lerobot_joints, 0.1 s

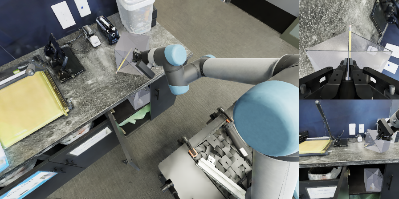R joints -184 -54 99 -182 -74 -118, 782 144 520, 72 22 -65, 54 42 73, 3. Camera 298 384 1147, 37 -25 -89, -56 -83 0
{"j1.pos": -184.3, "j2.pos": -54.1, "j3.pos": 98.8, "j4.pos": -181.7, "j5.pos": -73.7, "j6.pos": -118.2, "grip.pos": 4}

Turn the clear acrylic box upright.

{"j1.pos": -184.2, "j2.pos": -53.8, "j3.pos": 99.2, "j4.pos": -183.2, "j5.pos": -74.1, "j6.pos": -120.0, "grip.pos": 0}
